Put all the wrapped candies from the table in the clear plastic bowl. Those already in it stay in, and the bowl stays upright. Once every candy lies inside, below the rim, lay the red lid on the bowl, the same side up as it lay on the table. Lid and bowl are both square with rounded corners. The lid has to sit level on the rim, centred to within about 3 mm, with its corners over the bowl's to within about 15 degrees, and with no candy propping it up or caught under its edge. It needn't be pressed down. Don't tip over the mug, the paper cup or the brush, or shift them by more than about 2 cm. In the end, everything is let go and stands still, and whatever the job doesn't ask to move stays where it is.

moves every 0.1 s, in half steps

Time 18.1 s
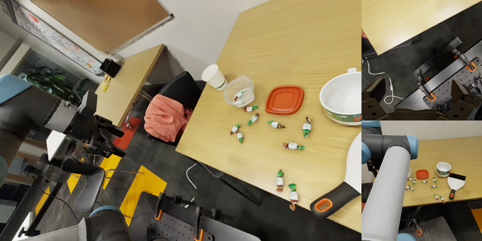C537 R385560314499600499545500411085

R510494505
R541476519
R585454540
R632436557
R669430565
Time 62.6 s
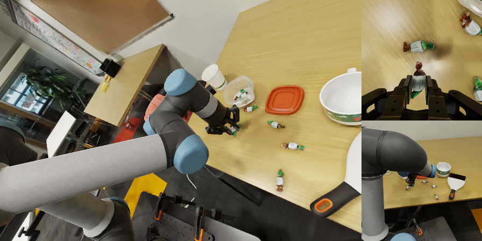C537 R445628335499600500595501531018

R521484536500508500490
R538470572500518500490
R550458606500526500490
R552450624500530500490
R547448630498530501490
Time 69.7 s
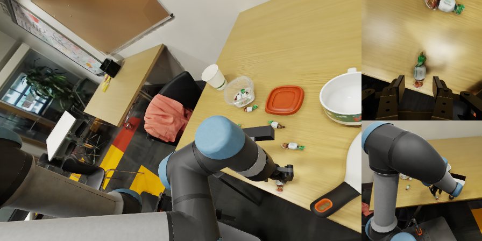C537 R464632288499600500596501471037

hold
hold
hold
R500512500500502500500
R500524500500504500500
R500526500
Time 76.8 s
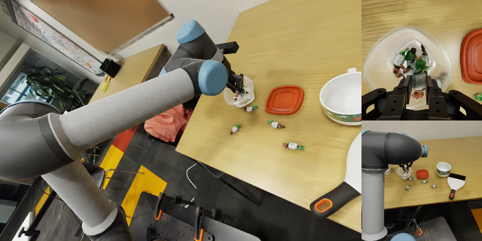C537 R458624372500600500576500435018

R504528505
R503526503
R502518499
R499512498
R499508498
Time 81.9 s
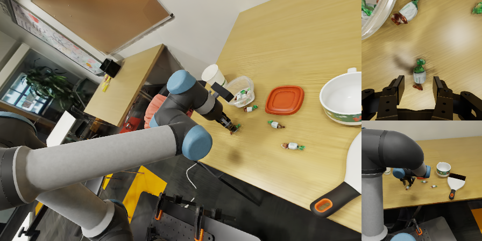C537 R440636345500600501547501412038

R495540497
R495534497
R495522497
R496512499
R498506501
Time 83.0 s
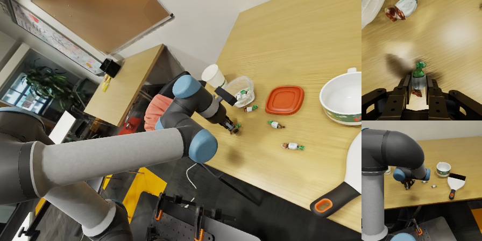C537 R439641345500600500548500412018

R501498502500500500482
R500488500500500500482
R500476500500500500482
R502466499
R502462501
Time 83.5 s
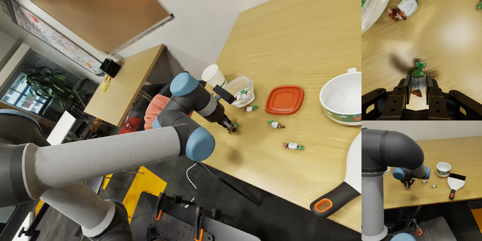C537 R439638345499600500548500412018

R502460501
R502460501
R502464501
R502464501
R502462501
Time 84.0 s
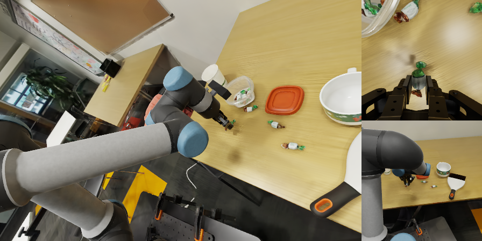C537 R439631345499600500548500412018

R502460501
R502460501
R502460501
R502458501
R502462501
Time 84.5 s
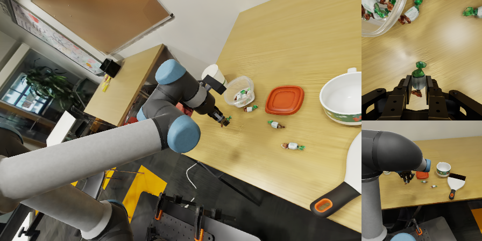C537 R439623345499600500548500412018

R502474501
R502486501
R502492501
R502492501
R502494501
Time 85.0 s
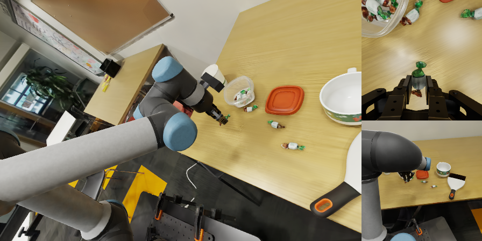C537 R439621345500600500548500412018

hold
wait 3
R501500504500502500490
R507500517500510500490
R515498535500522500490
R520498554500534500490
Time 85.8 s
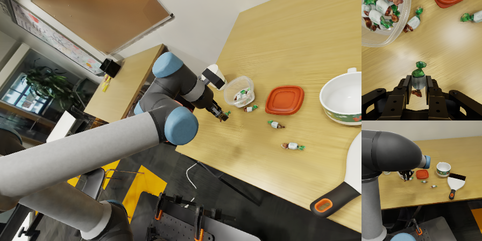C537 R441620349500600500540500408018

R522500567500544500490
R522502575500548500490
R521502579499552502490
R519504580499550502490
R516506575499548502490
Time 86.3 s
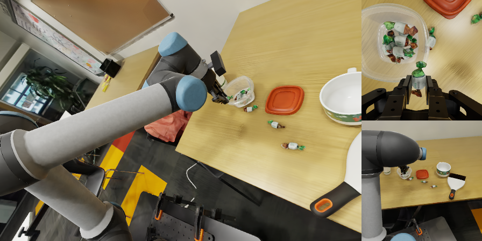C537 R447619367500600501503501400018

R511508564500540500490
R507508550500532500490
R503508532498520501490
R500510515498510501490
R499510502
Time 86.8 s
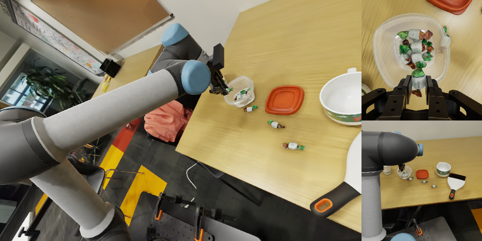C537 R448619375501600500484501401018

R498510499
R498506501
R498506501
R498506501
R499504498
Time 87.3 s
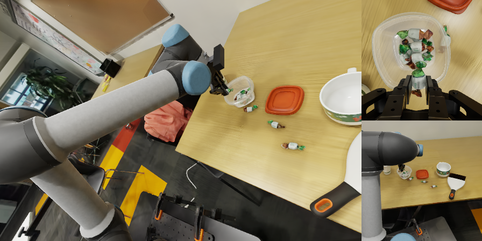C537 R448619375500600500484500401018

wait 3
R508502506
R519504513
R522504517
R521508515
R519510513
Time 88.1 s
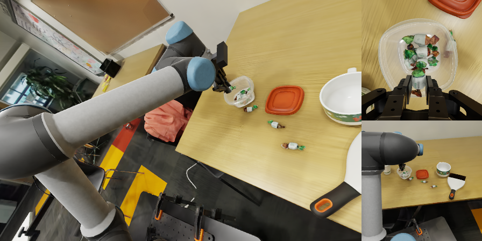C537 R451621378500600500484500401018

R518518511
R515524508
R509530503
R507530502
R505530503
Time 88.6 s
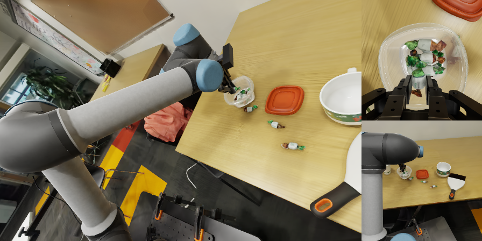C537 R453627379500600500484500401018

R504524501
R504516499
R502508499
R502506499
R502504499
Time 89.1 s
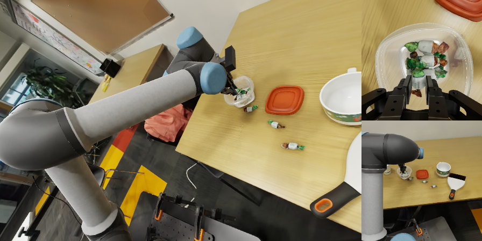C537 R454629380500600500484500401018

R502502499500500500514
R502502499500500500511
R502498499500500500511
R502496499
R502492499
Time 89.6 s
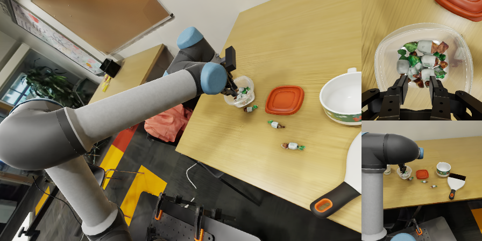C537 R454630379500600500484500401029

R503486497
R507480494
R508474491
R511470488500500500529
R512466486502500499529
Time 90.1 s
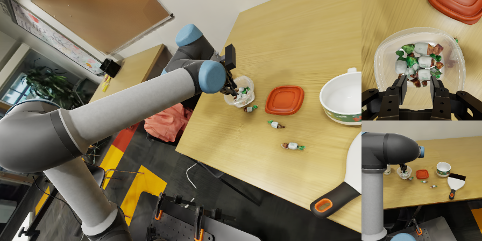C537 R455626378500600500484500401037

R511472488502500499527
R511472488502500499515
R511470486
R512466484
R508474491
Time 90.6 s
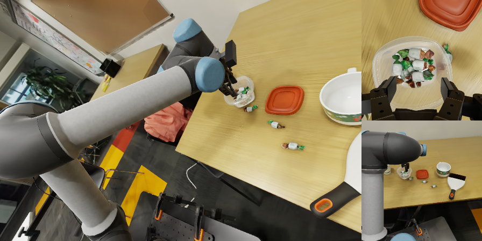C537 R457622374500600500484500401058

R503486497
R502492499
R502492501
R502492501
R501492502
R500494500
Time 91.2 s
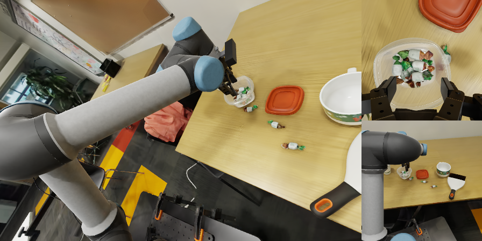C537 R457621374500600500484500401058

R500496500
hold
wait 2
R524502474501508512500
R578502418508528539500
R625494365518548561500
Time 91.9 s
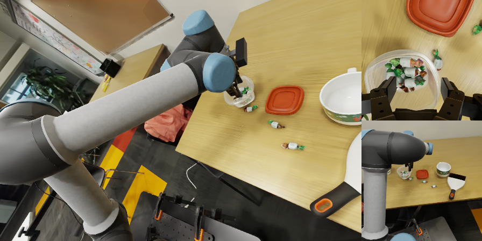C537 R465620366486599504474500403058

R616488372520548559500
R562494429513528530500
R518502482503508510500
R500508500
R500504500
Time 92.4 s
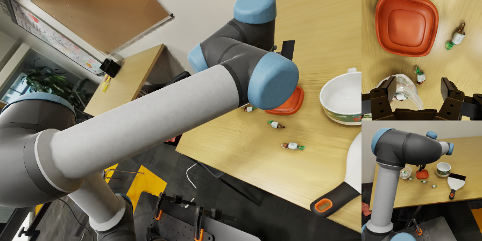C537 R476618353469594515458500409058

R500506500
R500506500
R500504500
hold
hold
R506508484499500496500
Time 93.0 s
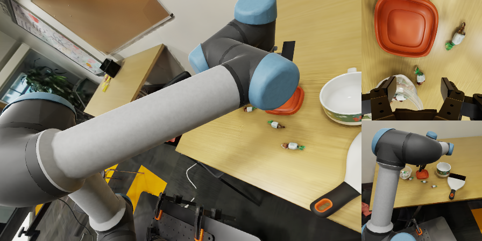C537 R477619353469594514458500409058

R519520436494502485500
R532532376488506472500
R536536327482510461500
R528530314482512460500
R515520331481512464500
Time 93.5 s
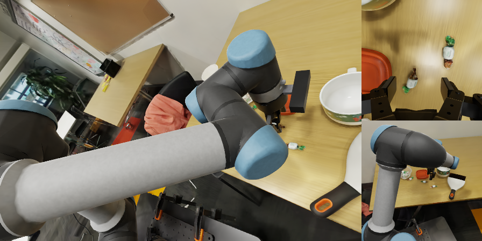C537 R482627323492600505453500412058

R505508382486508475500
R500500444492504488500
R502494485
R502494499
R501494498
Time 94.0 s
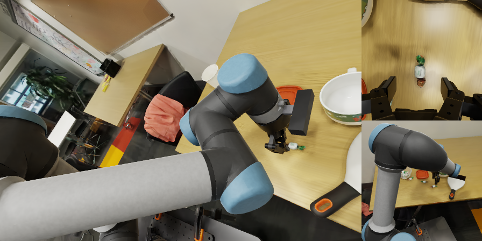C537 R483628312500600500451500413058

R499496498
R500496500
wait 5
R498510499500500500484
R498522499500498500484
R496534499500498500486
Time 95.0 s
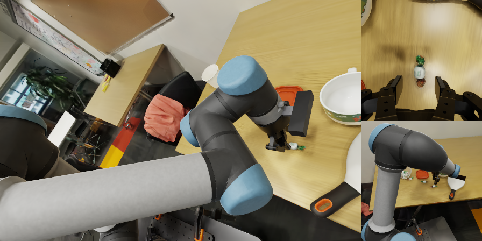C537 R482629312500600500451500413043

R496538499
R494538500500498500500
R494536500
R494536502
R494536502
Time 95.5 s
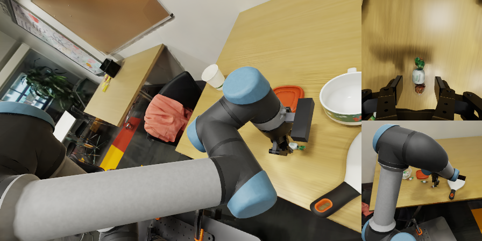C537 R482636312501600500452501412042

R496534501
R496532499
R496530499
R496522499
R498514501
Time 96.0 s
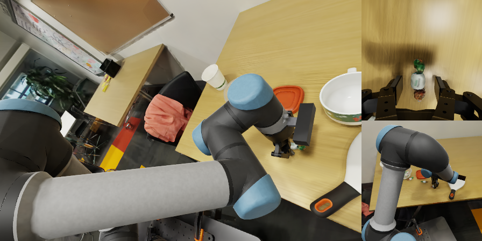C537 R481640312501600500452501412042

R498508501
R498508501
R498506499501500502491
R499506498501500502491
R499504498501500502460
R500504500500498500467
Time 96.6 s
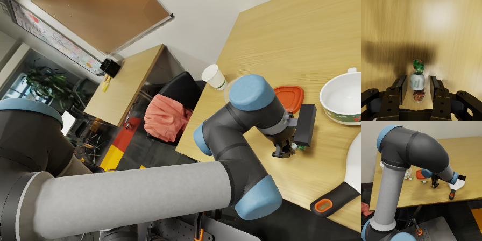C537 R481641312500600500452500412024

R500500500500500500469
R502500499500500500483
R500488500500500500484
R500476500500500500484
R500466500
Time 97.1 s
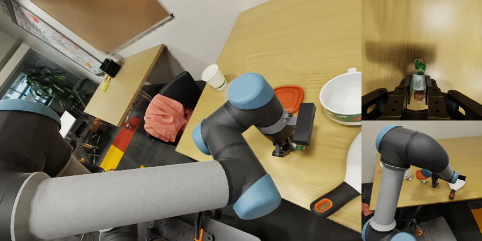C537 R481639312500600500452500412016

R502462499
R502460501
R504470501
R504482501
R504490501
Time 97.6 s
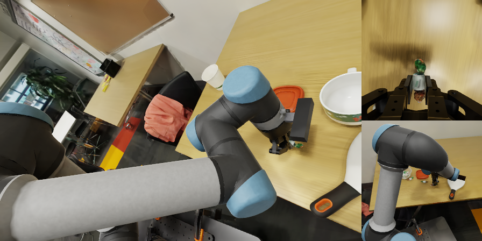C537 R481634312500600500452500412016

R504492501
R504492501
R502494501
R502496499
hold
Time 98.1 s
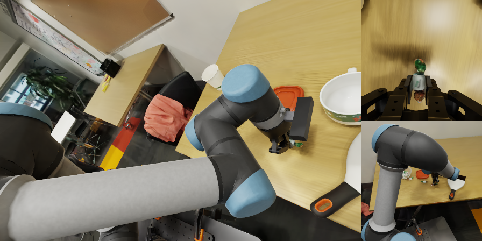C537 R481633312500600500452500412016

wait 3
R499496511
R495488541500504500490
R490478584500508500490
R481468627500512500490
R466460658500516500490
R448454678499518502490
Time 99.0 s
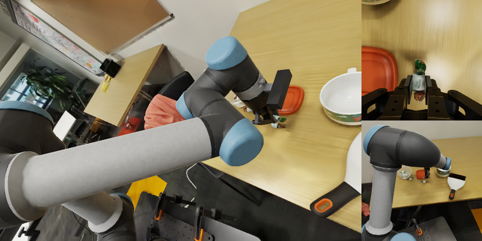C537 R478626336501600501445501416016

R430450686499518502490
R418450681499518502490
R408452667500518500490
R411460643498516501490
R422470611498512501490
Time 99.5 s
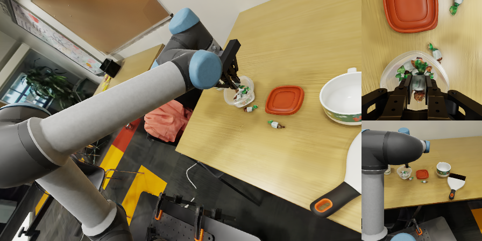C537 R460613373501600501434501424016

R448484570499508502490
R473498529
R492508507
R498510499
R498510501
R498508499
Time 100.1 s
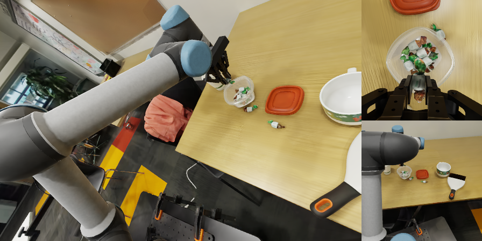C537 R455611380500600500432501426016

R498508499
R498506499
R498504501
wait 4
R500506500
R500510500
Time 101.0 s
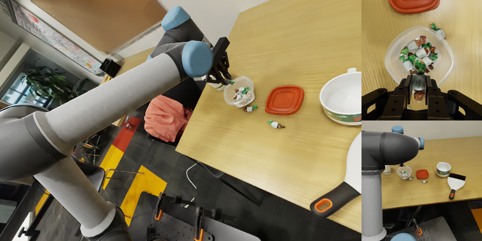C537 R455612380500600500432500426016

R500520500
R499528498
R499526498
R502526499
R502528499
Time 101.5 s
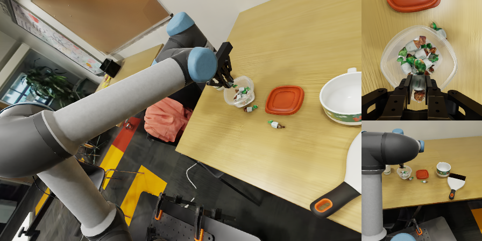C537 R455618379500600500432500426016

R502534499
R501528498
R502528499
R502530499
R502534499
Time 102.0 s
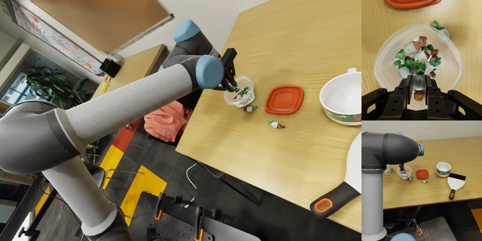C537 R455625379500600500432500426016

R502524499
R499516498
R500508500
R502506499
R502504499
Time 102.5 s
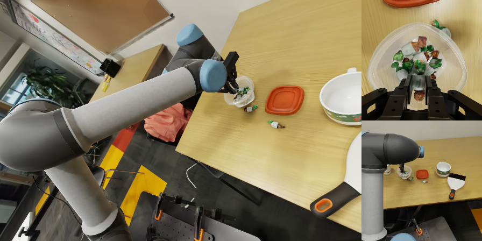C537 R455628379500600500432500426016

R502502499499500498514
R502500499499500498511
R504496499500500500511
R502494499
R502484499
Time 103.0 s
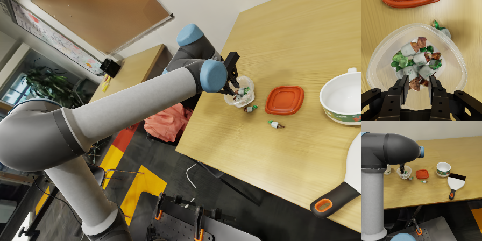C537 R455628379499600500432499426027

R502476499
R505466494501500498513
R508462491501500498513
R508470493501500498512
R508470491
